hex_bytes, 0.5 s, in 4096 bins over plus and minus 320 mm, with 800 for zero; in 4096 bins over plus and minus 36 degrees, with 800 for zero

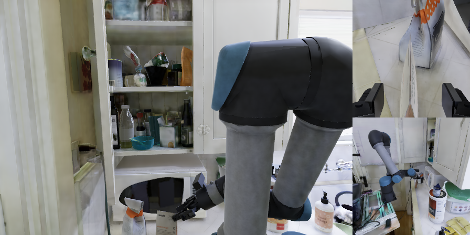R 4 446 657, -79 58 19, 27 5 96, 50. Camera 609, 0 11 99, 100 1 0

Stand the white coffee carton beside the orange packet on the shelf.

78C7FF8C6800800800E27
